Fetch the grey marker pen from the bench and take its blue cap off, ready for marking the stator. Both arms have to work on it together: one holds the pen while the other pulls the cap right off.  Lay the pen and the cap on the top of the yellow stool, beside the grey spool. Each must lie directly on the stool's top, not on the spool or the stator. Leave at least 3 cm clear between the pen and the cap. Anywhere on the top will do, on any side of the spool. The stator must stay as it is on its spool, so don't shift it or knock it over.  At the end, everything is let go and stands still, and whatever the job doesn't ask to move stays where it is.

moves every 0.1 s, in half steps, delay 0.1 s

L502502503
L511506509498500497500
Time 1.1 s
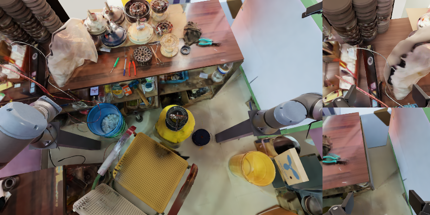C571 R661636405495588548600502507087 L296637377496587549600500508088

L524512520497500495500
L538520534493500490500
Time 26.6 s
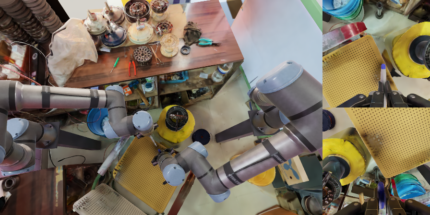C571 R495732260481594529417501445011 L478730287499600500584501555007

R500496497
hold
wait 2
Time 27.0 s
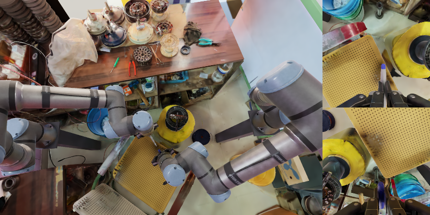C571 R495732260481594529417500445011 L478730287499600500584501555007

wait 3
R502512503500504500490
R510542508500510503490
R526590516499520506490
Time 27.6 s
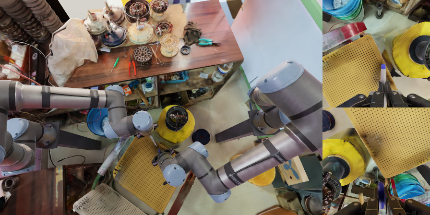C571 R496732260481594529416500445011 L478730287499600500584501555007

R547646528499532508490
R574696546499546513490
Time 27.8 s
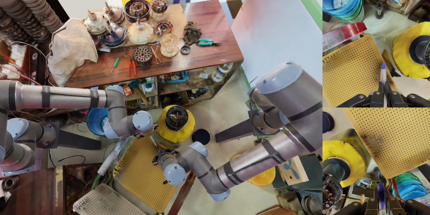C571 R497736260481594529414499448011 L478730287499600500584501555007

R602732566499556516490
R587688559499548513490
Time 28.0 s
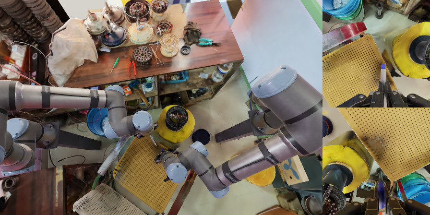C571 R500746262482594530410497456011 L478730287499600500584501555007

R610698577500554517490
R635700596499558520490
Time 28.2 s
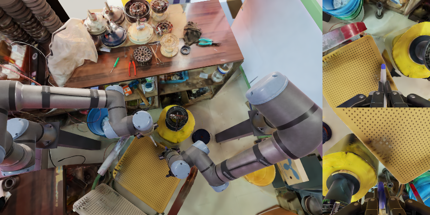C571 R506760266483593532406494466011 L478730287499600500584501555007

R613658582500548517490
R637662602499554520490
